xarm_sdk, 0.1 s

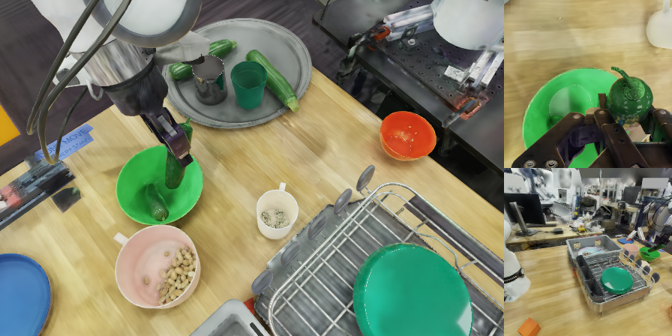R 669 -102 135, -7 36 -93, 1 93 36, 33. Camera 746 182 626, -28 -35 -90, -78 62 0
arm.set_servo_cartesian([669.3, -101.6, 135.4, 158.9, -3.9, -179.0])
arm.set_gripper_position(312)

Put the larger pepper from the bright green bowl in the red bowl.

arm.set_servo_cartesian([668.4, -104.3, 138.4, 159.3, -4.3, -178.8])
arm.set_gripper_position(4)
